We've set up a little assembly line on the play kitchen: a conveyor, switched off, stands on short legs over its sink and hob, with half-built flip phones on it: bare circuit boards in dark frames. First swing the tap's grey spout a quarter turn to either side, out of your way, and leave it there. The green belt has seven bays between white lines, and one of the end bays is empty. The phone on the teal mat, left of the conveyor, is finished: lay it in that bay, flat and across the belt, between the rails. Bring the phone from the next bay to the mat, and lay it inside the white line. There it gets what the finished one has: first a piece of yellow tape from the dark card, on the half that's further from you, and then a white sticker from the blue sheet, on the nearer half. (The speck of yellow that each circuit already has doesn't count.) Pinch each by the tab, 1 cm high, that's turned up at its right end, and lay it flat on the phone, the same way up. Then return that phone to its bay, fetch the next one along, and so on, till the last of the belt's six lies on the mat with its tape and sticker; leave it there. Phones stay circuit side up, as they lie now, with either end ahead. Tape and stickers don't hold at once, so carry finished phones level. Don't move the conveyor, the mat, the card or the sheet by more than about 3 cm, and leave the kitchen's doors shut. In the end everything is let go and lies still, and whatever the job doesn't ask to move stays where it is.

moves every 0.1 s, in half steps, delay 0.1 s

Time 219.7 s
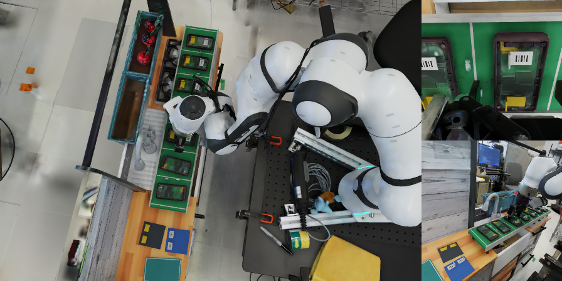C576 R470802330482598503483500401087e561657321

R487452430500508497500
R478470400498512496500
R471496379500516497500
R464516372500518497500
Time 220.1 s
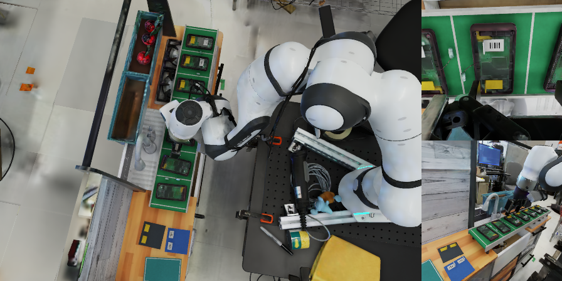C576 R468794321482598503480499402087e561652316

R470530399501516498500
R475538432501512498500
R479538468503508500500
R481538492502506501500
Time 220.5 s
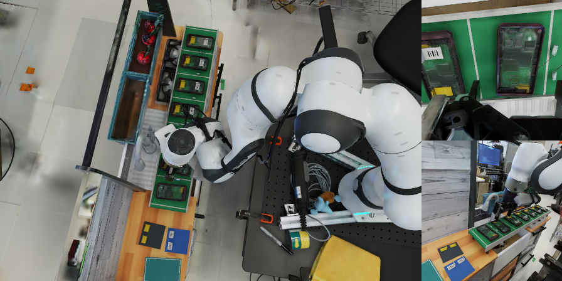C576 R465796304484599504475499403087e556651307

R479532504
R478528505
R475524503
R474522500
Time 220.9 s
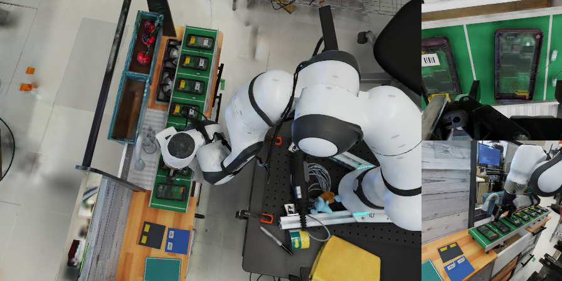C576 R466798303485599504474500404087e555652306

R473520499
R474520497
R476520498
R483516499
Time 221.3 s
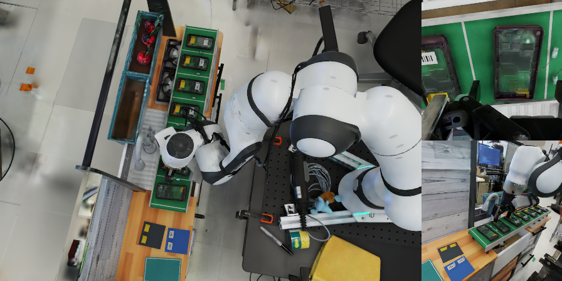C576 R465799303485599504473500404087e554654306

R490508500
R496502502
R500496503
R503492502
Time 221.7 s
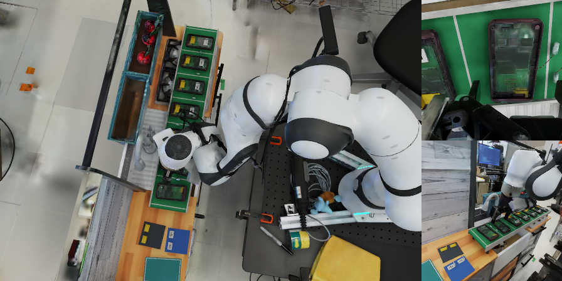C576 R463802303484599504472499404087e552656306

R503494502
R504494501
R504494501
R504494501
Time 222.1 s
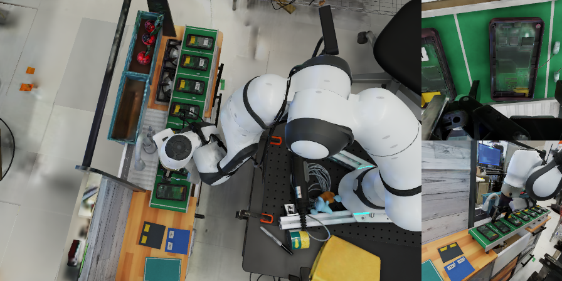C576 R462801303483598504472500404087e552656306

R504494501
R504494501
R504494501
R506494502
R507496501
R507498501
R508500499
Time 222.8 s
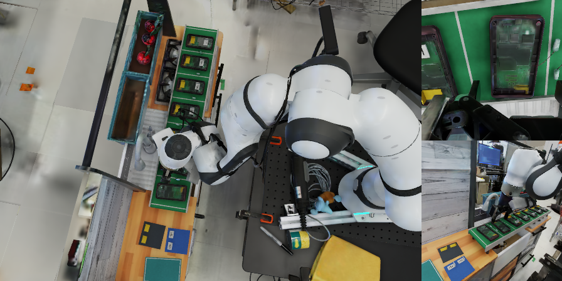C576 R462801303483598505472500404087e552656306

R508500499
R506500499
hold
hold
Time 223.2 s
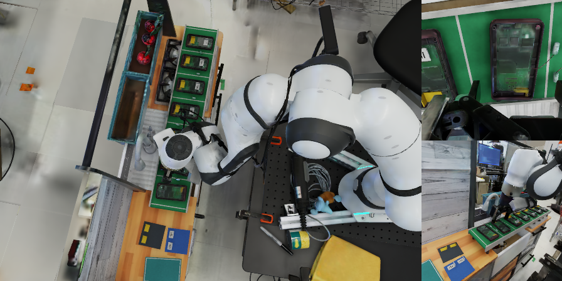C576 R463801303483599505473500404087e553656306

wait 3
R501504498
R504506498
R510516498
R512524497
R515530497500498500500
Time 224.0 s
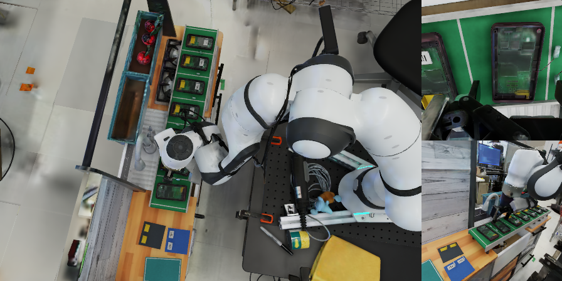C576 R464801303484599505472500404087e553655306

R515536494
R509534492
R503532490
R495526491
